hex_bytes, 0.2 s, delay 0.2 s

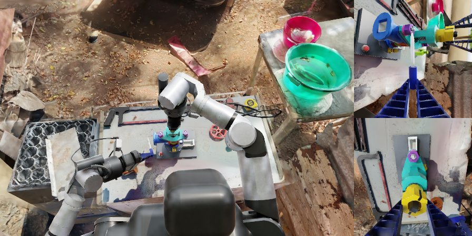R -36 934 421, -1 100 0, 4 0 -100, 38. L -132 974 301, 73 48 49, 48 -87 14, 13. Camera 1204, -1 90 44, 100 2 0

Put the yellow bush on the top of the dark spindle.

8027FE821800800800C48800800800800800800FFF
